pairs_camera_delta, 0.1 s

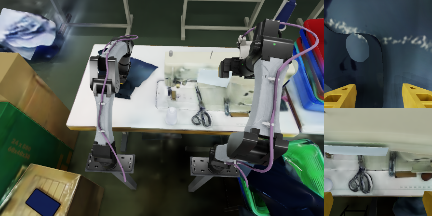R 280 -130 690, 1 4 100, 100 3 -2, 93. L -226 -167 1034, -27 49 83, 12 -84 53, 44. Camera 838, 0 -50 -86

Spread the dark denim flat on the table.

R: position x=+0 y=+0 z=+0 grip=+1 | L: position x=+0 y=-2 z=+2 rotation rx=+1.1 ry=+0.0 rz=+0.6 grip=+1
